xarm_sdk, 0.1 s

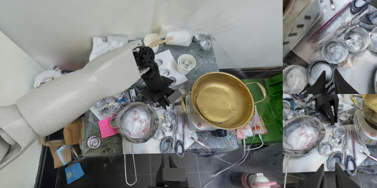R 365 -222 117, 84 1 -54, 1 -100 0, 16. L 553 -232 32, -46 -41 -79, -66 76 0, 13. Camera 366 -172 600, 37 5 -93, 3 -100 -4
right.set_servo_cartesian([364.8, -221.9, 116.8, -179.5, -57.1, 0.3])
right.set_gripper_position(153)
left.set_servo_cartesian([552.7, -231.9, 32.3, -179.7, -38.1, -139.2])
left.set_gripper_position(122)

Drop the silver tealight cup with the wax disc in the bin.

right.set_servo_cartesian([366.1, -224.0, 118.3, -179.8, -57.0, 0.6])
right.set_gripper_position(156)
left.set_servo_cartesian([550.5, -233.0, 27.5, -179.9, -38.2, -138.9])
left.set_gripper_position(132)
